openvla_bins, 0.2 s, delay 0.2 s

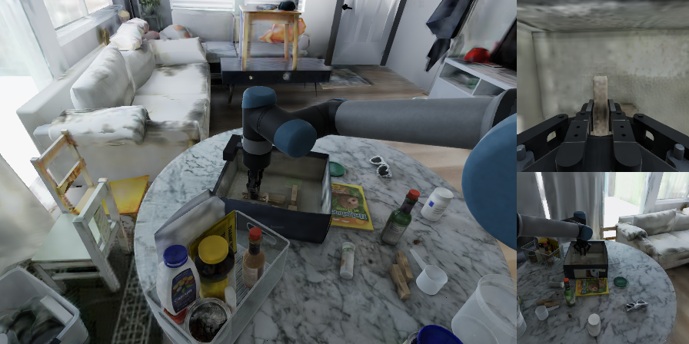R -9 58 771, -4 79 62, 19 -60 78, 15. Camera 585, 4 -78 -62

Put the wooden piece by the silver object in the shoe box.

127 135 134 128 128 128 1
